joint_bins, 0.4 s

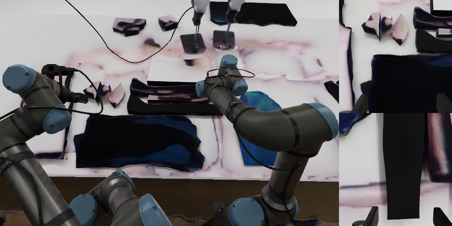R joints -75 -112 -97 -62 89 -72, 610 -290 105, -1 0 -100, 100 -6 -1, 73. L joints -47 -55 -111 -86 72 40, 376 366 407, 45 -3 -89, -1 -100 2, 88. Camera -122 -23 1083, 55 1 -83, 2 -100 0

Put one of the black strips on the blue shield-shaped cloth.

129 117 117 151 128 129 211 128 128 128 128 128 128 255
